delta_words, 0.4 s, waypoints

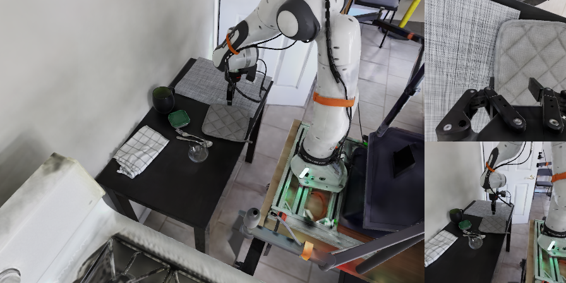R 100 976 1000, -2 98 -18, -20 -18 -96, 57. Camera 1043, 1 79 61, 100 -1 0

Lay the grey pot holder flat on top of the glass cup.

R left 6 down 58 away 8 ccw 1 tipleft 1 open 1
